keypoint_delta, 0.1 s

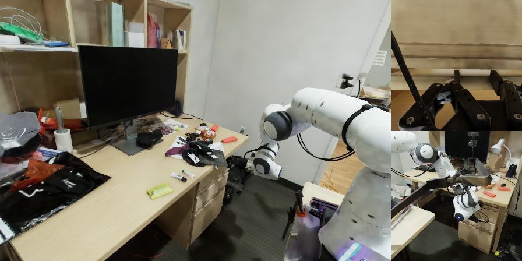R 245 685 1102, -77 22 60, -61 0 -79, 51. Camera 590, 4 42 91, 99 -10 0

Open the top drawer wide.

R501505470501516493506515500
